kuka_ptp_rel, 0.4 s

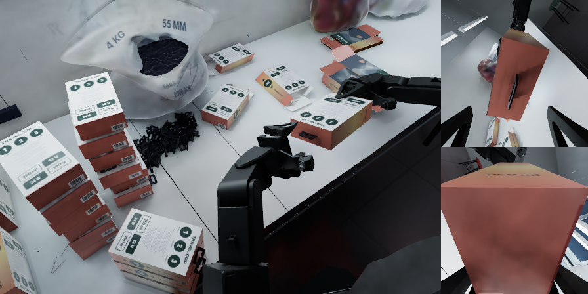R joints -38 57 59 -81 15 -2 -72, 401 -226 282, -1 100 6, 32 -5 95, 55. L joints 21 -19 -25 109 -31 -53 26, 366 -24 304, 14 -99 -9, -54 0 -84, 80. Camera 77 399 832, 54 -37 -75, -58 -82 -1

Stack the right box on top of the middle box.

R: GRIP(50.0)
L: PTP_REL {A1 1.90, A2 -0.59, A3 -7.70, A4 -0.62, A5 -11.45, A6 11.18, A7 4.42}
L: GRIP(80.4)
